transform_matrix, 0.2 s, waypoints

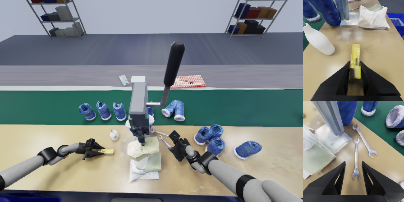R 415 -264 62, 45 47 -76, 72 -70 0, 44. L 393 147 23, 6 -82 -57, -100 -8 0, 26. Camera 172 -161 739, 65 3 -76, 2 -100 -2
right matrix: 0.530 0.718 0.452 0.415 0.543 -0.696 0.470 -0.264 0.651 -0.003 -0.759 0.062; gripper: 0.044
left matrix: 0.042 -0.997 0.065 0.393 -0.573 -0.077 -0.816 0.147 0.818 -0.003 -0.575 0.023; gripper: 0.026

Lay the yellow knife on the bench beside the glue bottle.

right matrix: 0.543 0.700 0.464 0.420 0.529 -0.714 0.458 -0.264 0.652 -0.003 -0.758 0.057; gripper: 0.046
left matrix: 0.038 -0.998 0.059 0.393 -0.574 -0.070 -0.816 0.147 0.818 -0.003 -0.575 0.017; gripper: 0.000
